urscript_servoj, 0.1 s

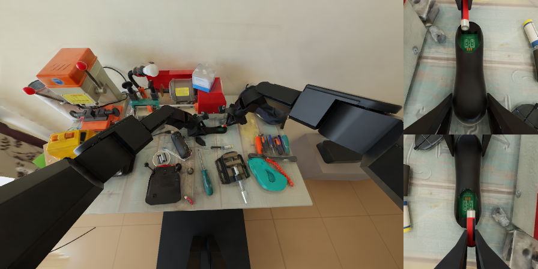R joints -57 24 80 -53 -30 59 27, 587 -116 51, -5 36 -93, 99 11 -1, 9. L joints 39 -14 -53 49 13 -53 -13, 569 6 13, 7 -70 -71, -100 -9 0, 42. Torso joints 20. Base. Camera 216 25 594, 49 -1 -87, 0 -100 1
servoj([-0.9955, 0.4152, 1.3928, -0.9311, -0.5311, 1.0218, 0.4696]) # right
rq_move(232) # right
servoj([0.6814, -0.2405, -0.9214, 0.8590, 0.2333, -0.9313, -0.2221]) # left
rq_move(149) # left
set_torso([0.020])
set_base([0.000, 0.000, 0.0000])

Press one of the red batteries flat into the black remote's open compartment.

servoj([-0.9915, 0.4152, 1.3928, -0.9311, -0.5311, 1.0099, 0.4698]) # right
rq_move(247) # right
servoj([0.6765, -0.2404, -0.9218, 0.8612, 0.2362, -0.9271, -0.2433]) # left
rq_move(165) # left
